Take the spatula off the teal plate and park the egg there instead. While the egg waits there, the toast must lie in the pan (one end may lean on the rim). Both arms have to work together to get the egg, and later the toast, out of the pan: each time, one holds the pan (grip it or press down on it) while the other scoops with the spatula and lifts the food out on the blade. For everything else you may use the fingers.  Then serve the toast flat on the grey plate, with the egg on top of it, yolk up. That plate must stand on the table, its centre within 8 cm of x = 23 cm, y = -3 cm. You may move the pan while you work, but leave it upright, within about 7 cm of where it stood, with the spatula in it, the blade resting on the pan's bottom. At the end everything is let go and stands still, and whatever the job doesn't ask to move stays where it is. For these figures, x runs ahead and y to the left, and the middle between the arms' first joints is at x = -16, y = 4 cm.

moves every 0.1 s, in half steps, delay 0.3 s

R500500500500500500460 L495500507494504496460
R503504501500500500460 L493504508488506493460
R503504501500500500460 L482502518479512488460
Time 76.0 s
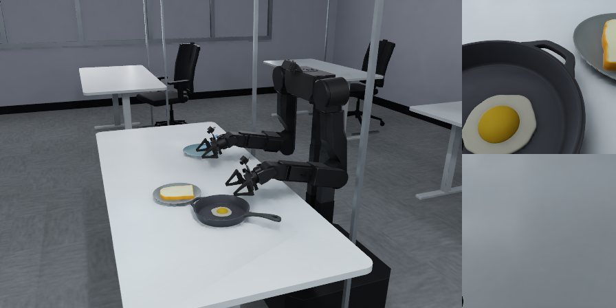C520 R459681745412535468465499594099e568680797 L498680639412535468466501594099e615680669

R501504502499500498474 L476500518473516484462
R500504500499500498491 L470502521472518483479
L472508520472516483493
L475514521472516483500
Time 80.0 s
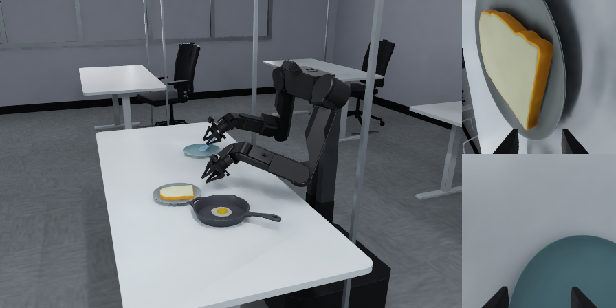C520 R464676778424561476454476585040e566666828 L470684671427561470556579524028e570665644

R501496502
hold
hold
hold
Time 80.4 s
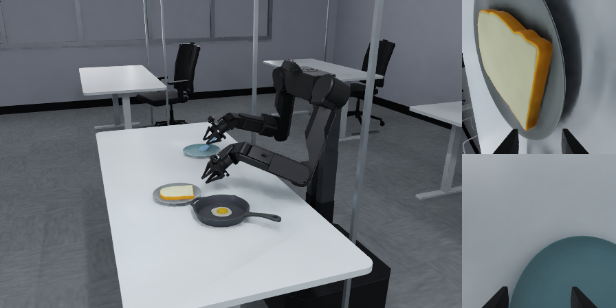C520 R464676778424560476454475585040e566666828 L470684671427561470556579524028e570665644

hold
R500500504503500501500e500500500
R497500512506498499500e500500500
R494500525510496497500e499502498
R486500540514498498500e496502495
R484502554518498496500e495504494
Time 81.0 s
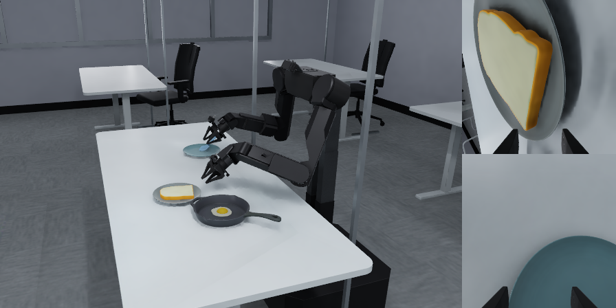C520 R465676778425561476452474584040e566666828 L470684671427561470556579524028e570665644

R483506566522498494500e493506490
R483504579523500493500e491508486
R488508586523500491500e492510484
R493510592523500489500e491510482
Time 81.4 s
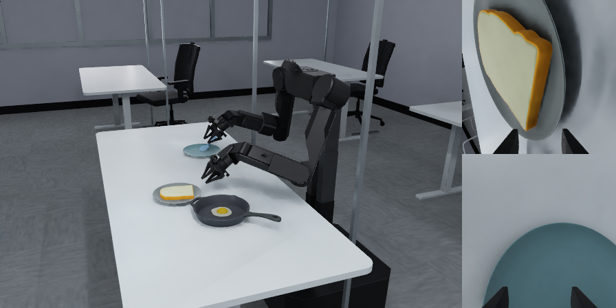C520 R464676787428567480446465577040e567666828 L470685671427561470556579524028e570665644

R502514592523502487500e492512479
R508514591521502488500e493514477
R517518587520502486500e494514478
R520518584517504485500e492512479
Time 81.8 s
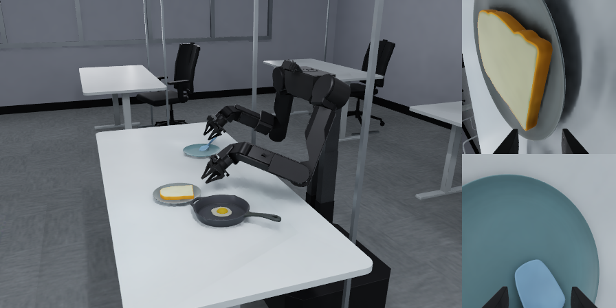C520 R465677804434575491440455567040e566667827 L470685671427561470556579524028e570665644

R521518572514502487500e492512479
R521518563510502489500e492512479
R521518552508502489500e493510481
R515516535505504491500e494508483
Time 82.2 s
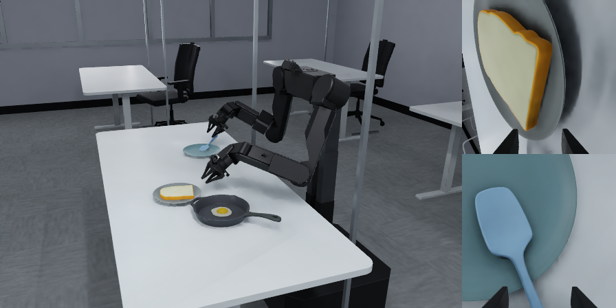C520 R469679821442581502434451558040e565669824 L470685671427561470556579524028e570665644

R507512519502504495500e496508487
R501512502e497506488
R499512498
R498512496
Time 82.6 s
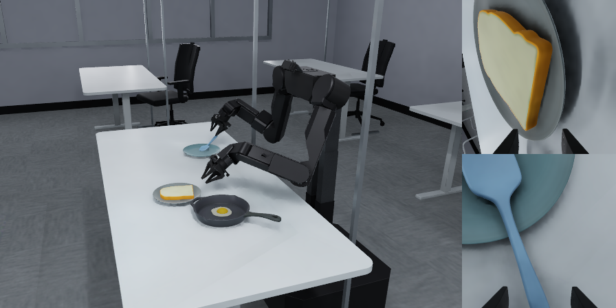C520 R473680829446584507432451555040e565669823 L470685671427561470556579524028e570665644

R498510496
R500510496
R499510494
R498508496
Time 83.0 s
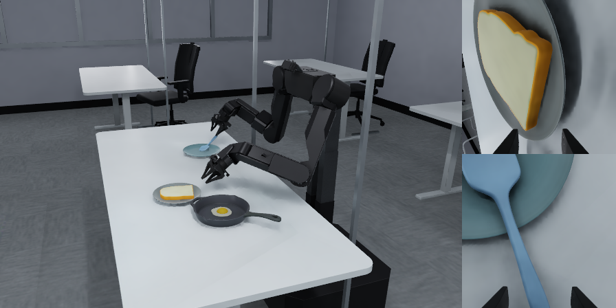C520 R473680830446584507432451555040e564670822 L470685671427561470556579524028e570665644

hold
hold
hold
hold
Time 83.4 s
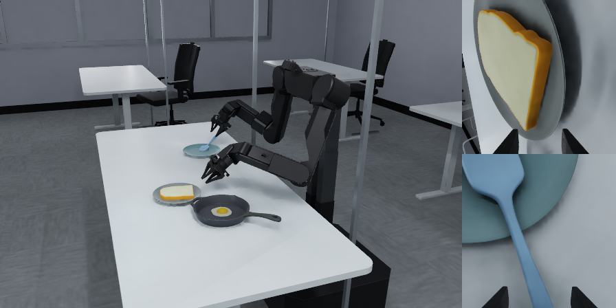C520 R473681829446584507432452556040e564670821 L470685671427561470556579524028e569665644

R496508502 L498506501
R493512503 L499514503
R489524505497498499500e511482532 L498530505
R485534510e514474544 L497544508
R499542516506494495500 L500552509
R502536513 L503550507
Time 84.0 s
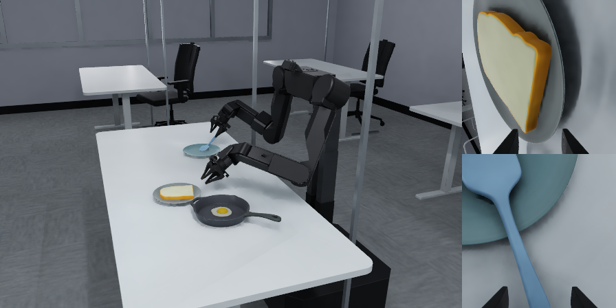C520 R470683828444583505434452558040e564670822 L468686671426560470555580523028e569665645

R503530501 L506540504
R505528502 L509534505
R507522501e511488519 L505524502
R506514504e510488520 L501520502
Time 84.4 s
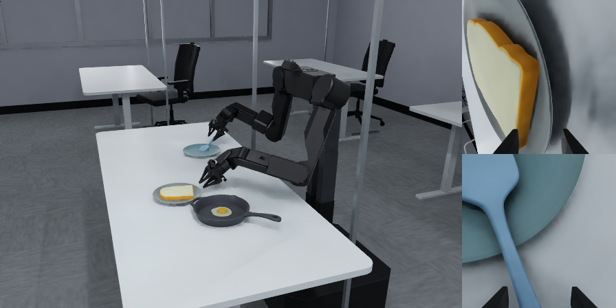C520 R469689830445583505432452556040e566667826 L466691672426560470555580523028e568665646

R508510503 L491516495
R501500506 L483512493
R501498502 L479506488
R502498504 L473498486
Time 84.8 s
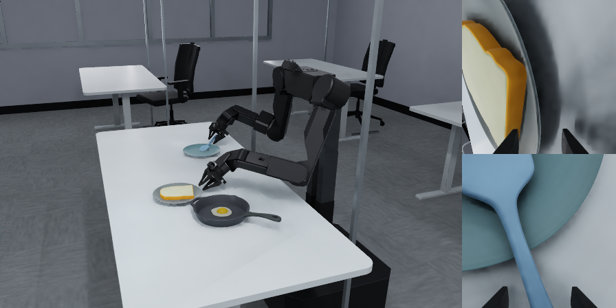C520 R470693830446584505432453556040e568667827 L466694672426561471556579524028e567665646

R502496504502500499460 L481500489
R502496504502500499460 L489504492
R501496502500498500475 L498504496
R501498502500498500488
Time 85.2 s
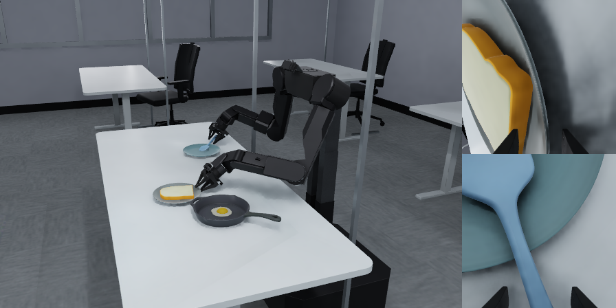C520 R470693830446584506432453556026e568667828 L461694670427561471557579523028e565664647

R500500500500500500488
R500500500500500500488
L499502498499498498472
L499504498499500498472
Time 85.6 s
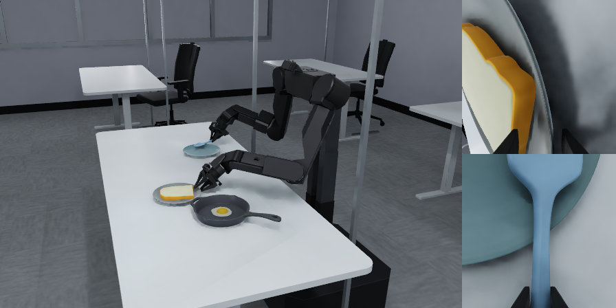C520 R470693831446584506432452555012e568666828 L461695670427562470557579523028e564663647

R498496501496498502490 L499504498500500500485
R497490499495496503490 L502508495500500500495
R496480506495496504490 L505512496499500498495
R494472510495498507490 L507514497
